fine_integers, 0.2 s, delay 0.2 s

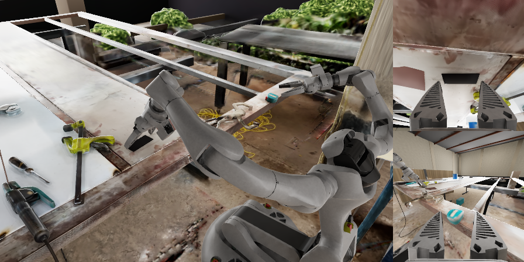R 425 -414 60, 78 55 -30, 58 -81 0, 98. L 650 353 23, 57 7 -82, -11 99 0, 118. Camera -136 821 641, 58 -60 -55, -72 -70 0
42465,-41400,6050,-21720,-6948,-15913,9795,65023,35288,2278,-1426,25262,480,11828

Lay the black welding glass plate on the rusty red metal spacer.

42465,-41402,6036,-21711,-6955,-15921,9986,65051,35318,1624,-1428,25265,492,11412
